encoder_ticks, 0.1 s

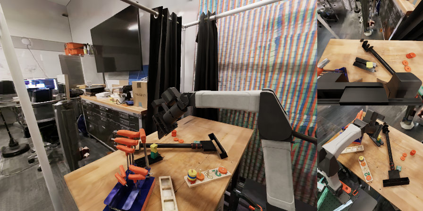R joints 4 102 97 -41 0 0, 463 31 168, 70 4 -71, 6 -100 0, 45. Camera 62 454 470, 69 -68 -24, -71 -71 -2
2093,3205,3157,1582,2050,2050,45

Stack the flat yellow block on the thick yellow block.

done
